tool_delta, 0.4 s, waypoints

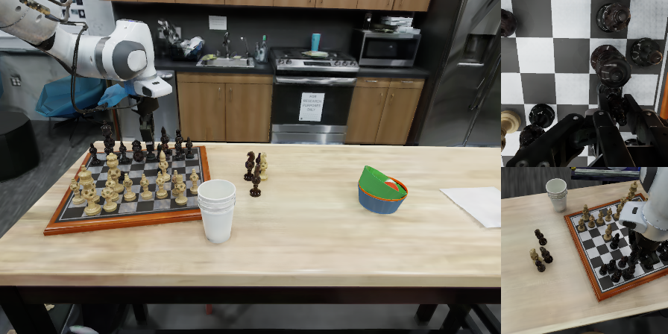R -291 414 843, 0 100 0, -20 0 98, 22. Camera 481, 1 49 87, 100 -3 0

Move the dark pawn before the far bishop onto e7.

R501497500500500500479
